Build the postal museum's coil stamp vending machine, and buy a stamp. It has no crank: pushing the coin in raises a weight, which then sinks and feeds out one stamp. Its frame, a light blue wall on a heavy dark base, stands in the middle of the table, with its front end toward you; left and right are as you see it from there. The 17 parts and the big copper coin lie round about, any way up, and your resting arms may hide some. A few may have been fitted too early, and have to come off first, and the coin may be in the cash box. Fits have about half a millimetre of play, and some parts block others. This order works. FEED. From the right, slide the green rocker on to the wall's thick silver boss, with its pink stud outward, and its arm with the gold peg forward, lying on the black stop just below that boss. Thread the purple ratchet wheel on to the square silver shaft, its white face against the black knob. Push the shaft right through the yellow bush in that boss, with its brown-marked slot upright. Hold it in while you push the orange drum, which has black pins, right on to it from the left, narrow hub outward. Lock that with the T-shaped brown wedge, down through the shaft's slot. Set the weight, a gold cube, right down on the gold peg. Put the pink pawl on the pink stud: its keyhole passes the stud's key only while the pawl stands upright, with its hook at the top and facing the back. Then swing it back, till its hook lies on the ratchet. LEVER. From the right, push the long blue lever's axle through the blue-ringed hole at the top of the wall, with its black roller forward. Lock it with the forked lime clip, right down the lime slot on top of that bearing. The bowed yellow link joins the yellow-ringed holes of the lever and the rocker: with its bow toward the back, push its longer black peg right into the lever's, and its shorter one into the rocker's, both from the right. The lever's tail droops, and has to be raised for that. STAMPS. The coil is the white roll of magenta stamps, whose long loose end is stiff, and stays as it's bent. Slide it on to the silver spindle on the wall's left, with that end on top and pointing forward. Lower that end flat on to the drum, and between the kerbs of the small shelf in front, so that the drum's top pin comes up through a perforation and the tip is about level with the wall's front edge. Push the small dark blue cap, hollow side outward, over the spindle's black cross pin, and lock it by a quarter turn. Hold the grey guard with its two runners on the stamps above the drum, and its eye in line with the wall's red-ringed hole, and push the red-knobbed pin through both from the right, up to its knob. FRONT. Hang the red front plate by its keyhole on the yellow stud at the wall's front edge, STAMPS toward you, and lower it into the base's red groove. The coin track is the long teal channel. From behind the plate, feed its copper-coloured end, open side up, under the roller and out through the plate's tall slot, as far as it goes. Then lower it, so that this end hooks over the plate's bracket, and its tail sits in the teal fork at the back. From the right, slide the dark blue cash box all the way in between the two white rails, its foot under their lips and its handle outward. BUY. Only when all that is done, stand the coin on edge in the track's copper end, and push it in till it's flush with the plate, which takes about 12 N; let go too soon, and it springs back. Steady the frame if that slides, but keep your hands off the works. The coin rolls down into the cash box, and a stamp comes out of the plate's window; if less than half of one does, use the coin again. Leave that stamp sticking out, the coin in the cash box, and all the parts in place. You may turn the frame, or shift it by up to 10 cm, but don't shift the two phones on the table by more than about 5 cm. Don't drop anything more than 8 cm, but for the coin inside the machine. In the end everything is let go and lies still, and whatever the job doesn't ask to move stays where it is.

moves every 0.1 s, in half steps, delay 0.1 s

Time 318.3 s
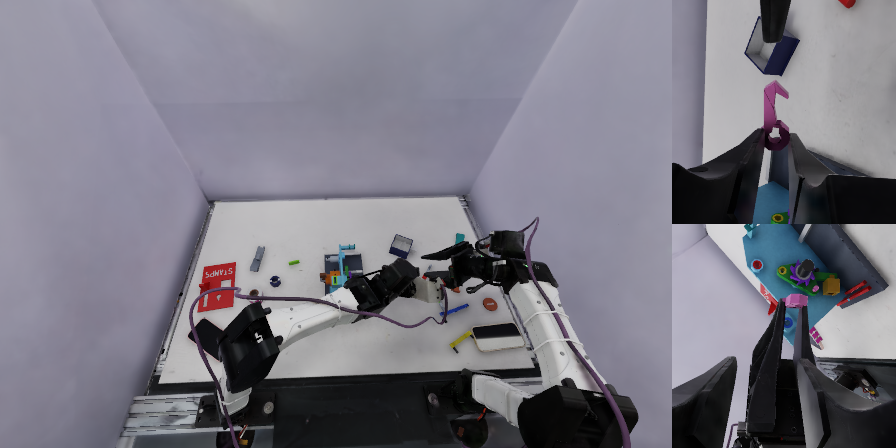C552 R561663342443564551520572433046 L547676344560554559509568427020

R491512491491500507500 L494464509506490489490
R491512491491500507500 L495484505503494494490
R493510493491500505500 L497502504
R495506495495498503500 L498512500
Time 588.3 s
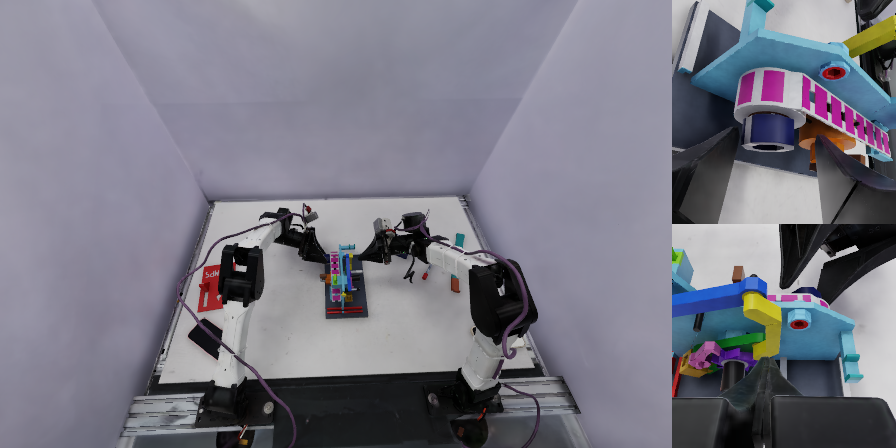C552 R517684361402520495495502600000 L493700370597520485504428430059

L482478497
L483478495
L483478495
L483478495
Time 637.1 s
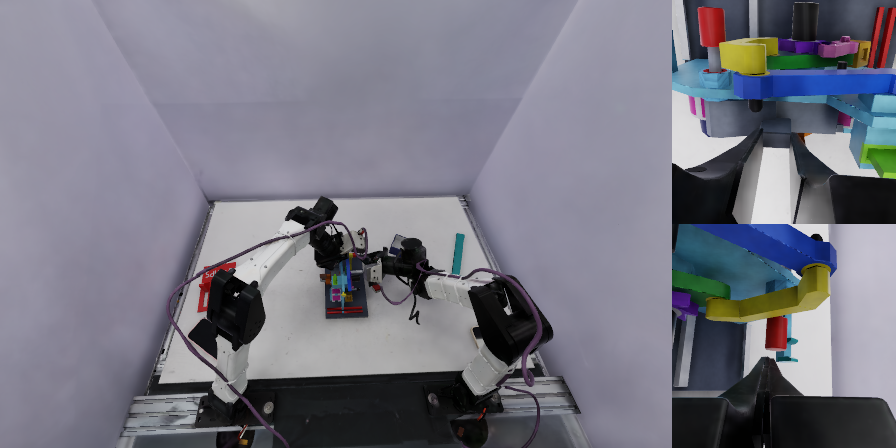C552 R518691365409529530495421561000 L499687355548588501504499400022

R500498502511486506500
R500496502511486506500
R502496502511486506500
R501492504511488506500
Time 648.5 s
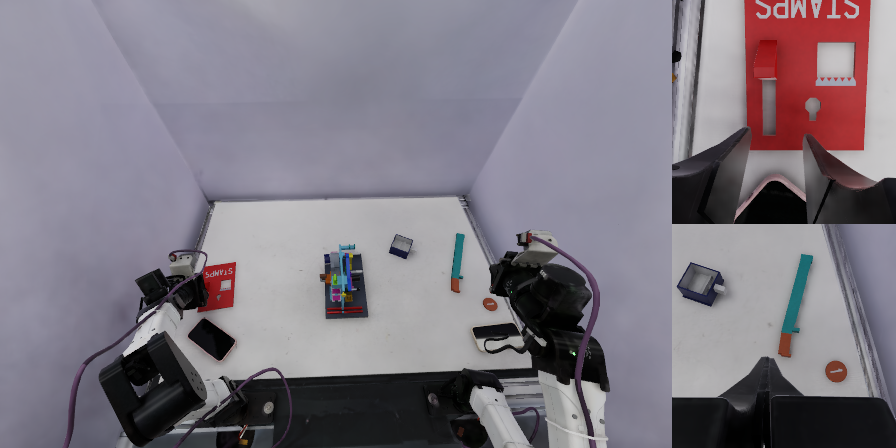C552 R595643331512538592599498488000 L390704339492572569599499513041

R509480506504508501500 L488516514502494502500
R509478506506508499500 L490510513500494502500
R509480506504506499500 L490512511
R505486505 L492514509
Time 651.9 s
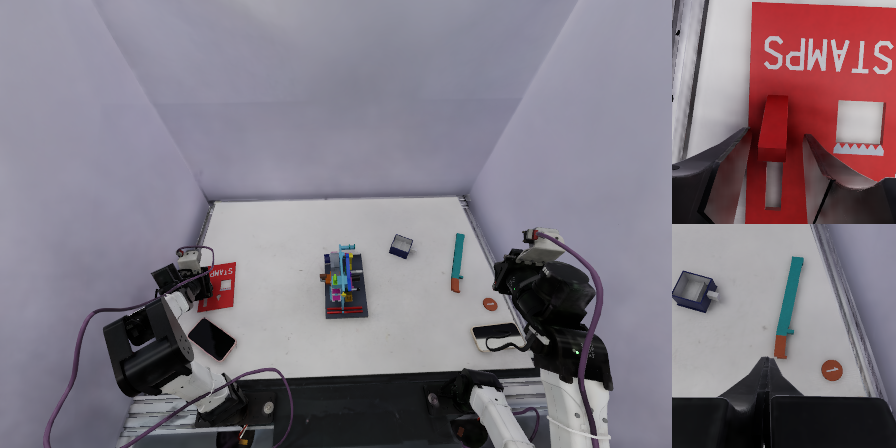C552 R597641332516537591599499483000 L386715351487570570599501517041

L500500500498500500466
L500500500498500500476
L503502496498502498492
L503502496498502498492
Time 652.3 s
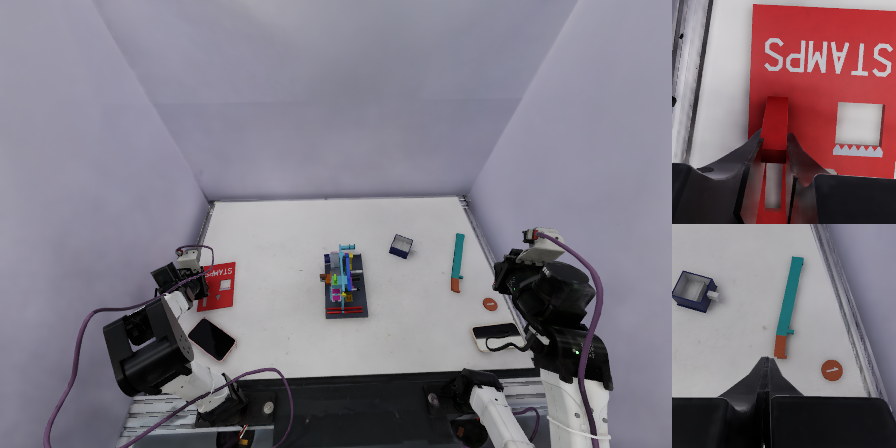C552 R597641332516537591599499483000 L386715351487570570599501517016

L503502496498502498492
L503502496
L503502496
L503502496
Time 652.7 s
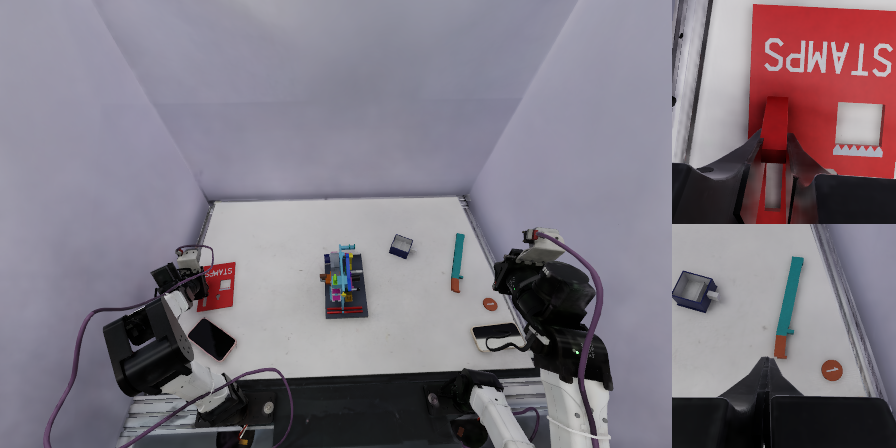C552 R597641332516537591599499483000 L386715351487570570599501517016

L503502496
L503504496
L505504497
L504502499
L504502499
L504502499
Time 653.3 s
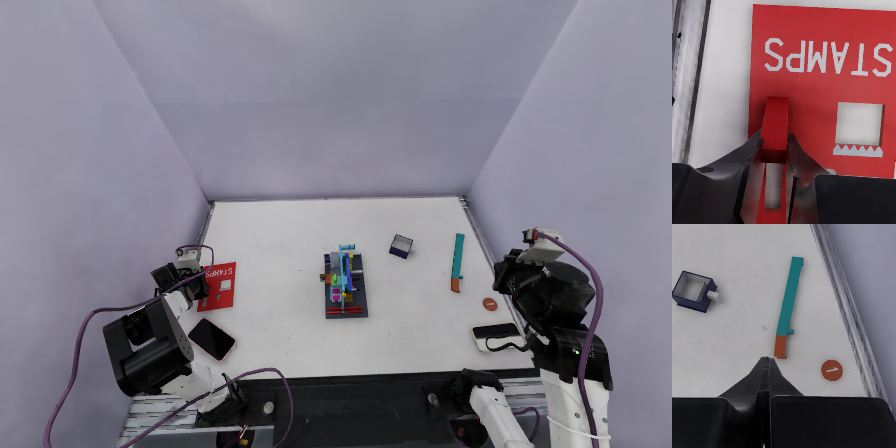C552 R597641332516537591599499483000 L386715351488570570599500517016

hold
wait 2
R498500500 L505488495496500497490
R496500501502498500500 L510474489495500495490
L509454493494502497490
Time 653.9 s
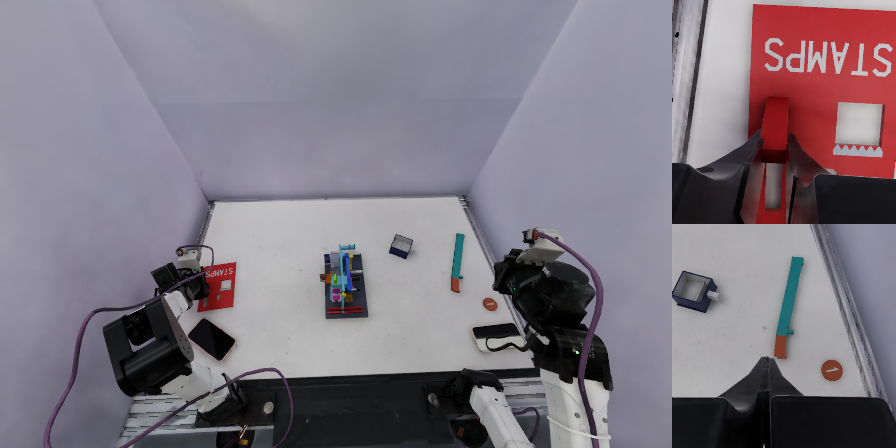C552 R597641332516537591599499483000 L386715351489571570599500516016

L507438495498504500490
L522428500501514504490
L539422506505524509490
L576414508504544515490
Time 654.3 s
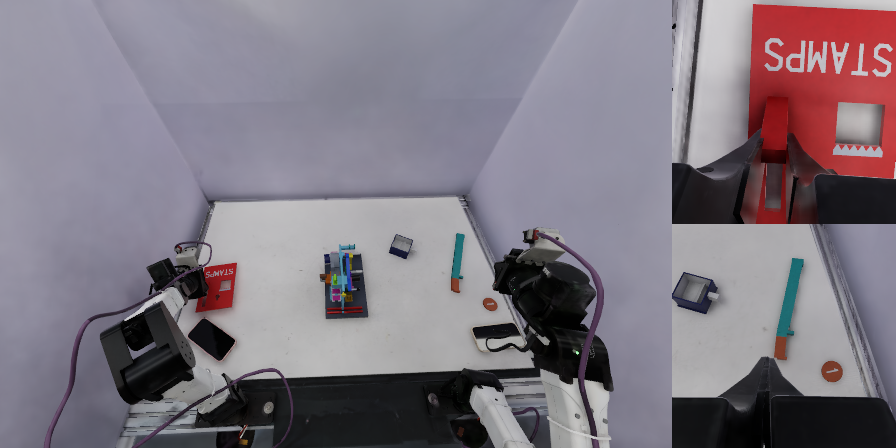C552 R597641332516536592599499483000 L388710349492574567599498514016

R500504500 L608406509505560519490
R500506500 L635396503509574522490
R500508500 L647390493511582522490
R502508500 L652392476513586522490
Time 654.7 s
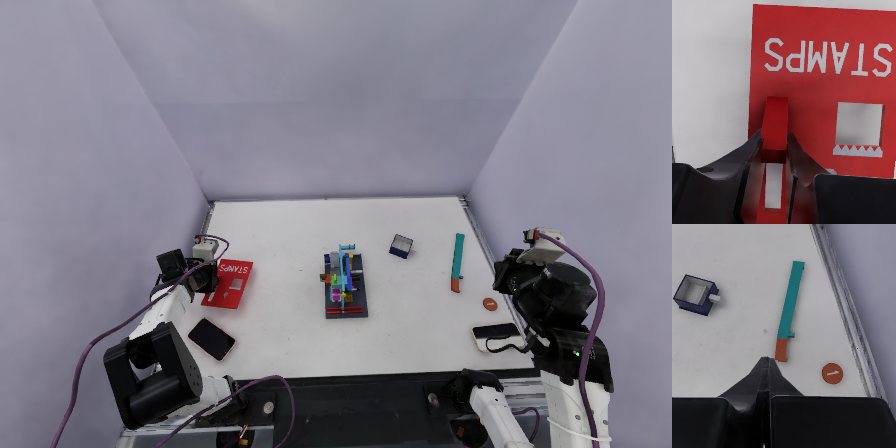C552 R597640332516535592599499483000 L404698350506573568599506485016

R502508500 L652396462515588523490
R500508500 L651406441515588523490
R500506500 L649412427517588523490
L644418412519590521490
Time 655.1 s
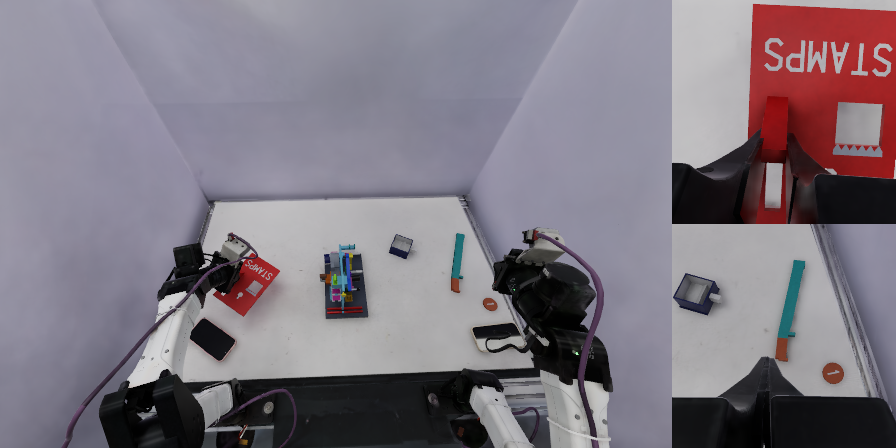C552 R596641332516536592599499484000 L427684345528570565582518445016

L637422401521590520490
L626428384523590518490
L618432373523592518490
L605442361525594518490
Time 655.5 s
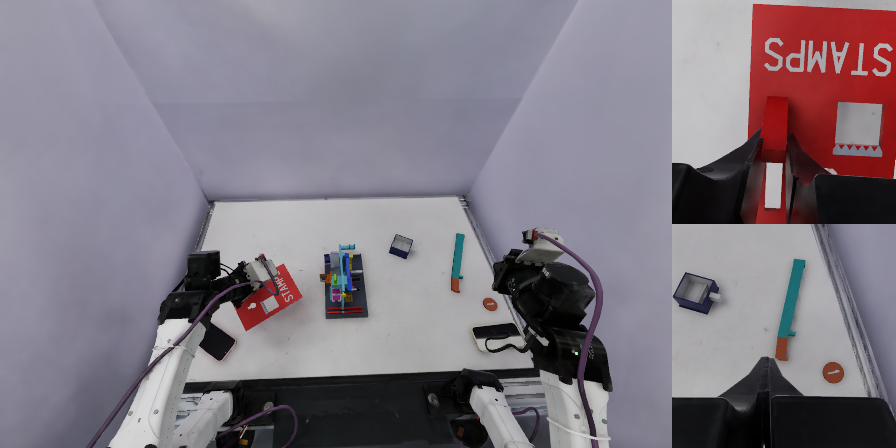C552 R596641332516536592599499484000 L448672330549568555548532418016

L594448355527594519490
L576464356529594523490
L561472358528592525490
L544484377528590529490
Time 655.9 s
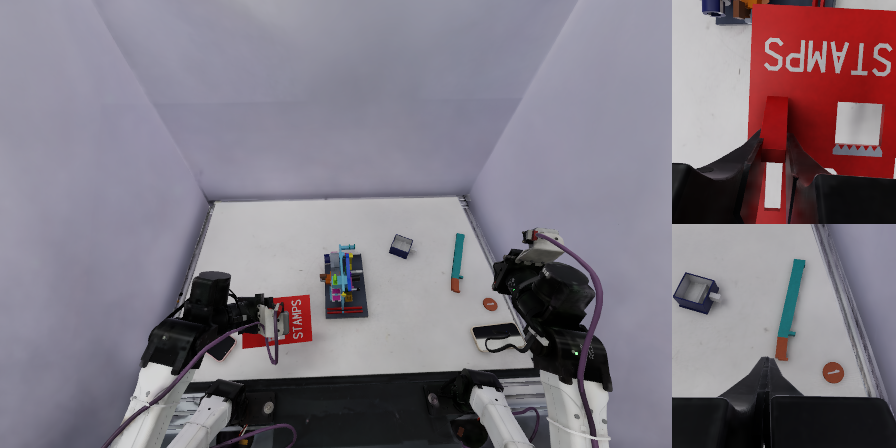C552 R596641332516536592599499484000 L463664309565566537502548412016

L533490394529586533490
L519502434528574539490
L508508463532562544490
L508512511538546553490
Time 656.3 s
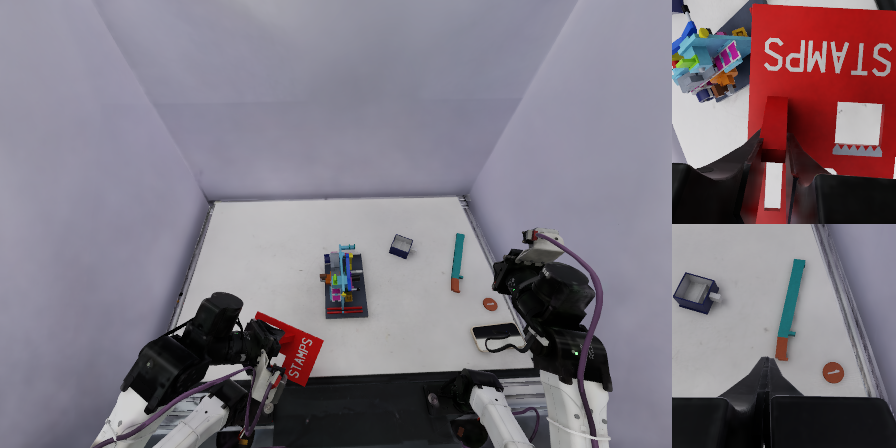C552 R596641332516536592599499484000 L470661292569571515457556429016

L515516547543538560490
L543528588549528571490
L562534619557518574490
L590540634569512574490
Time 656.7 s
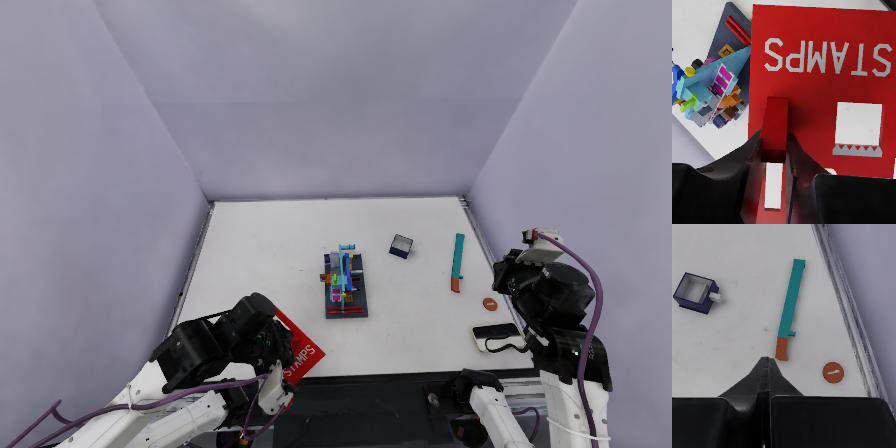C552 R596641332516536592599499484000 L475666294549587509426547452016

L607538641580508570490
L622536623589510561490
L633530606593512553490
L631528578592516545490
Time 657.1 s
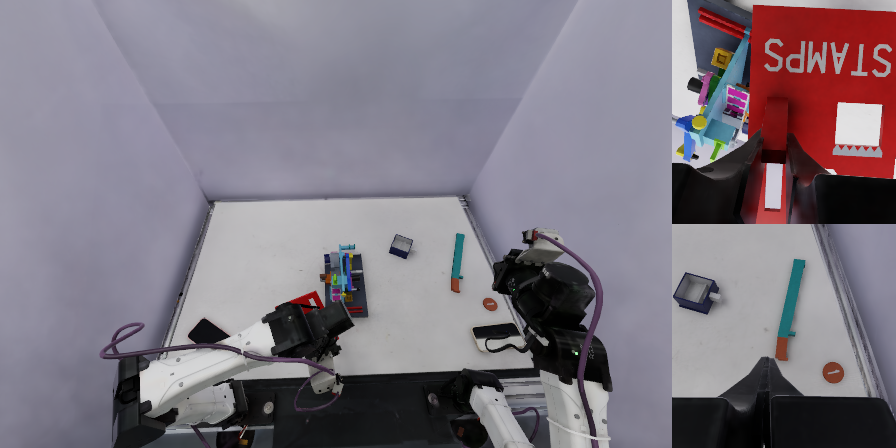C552 R596641332516536592599499484000 L490679307516596524407523471016

L629528557589518539490
L605520539576518528490
L589510528566518521490
L554488543551510512490
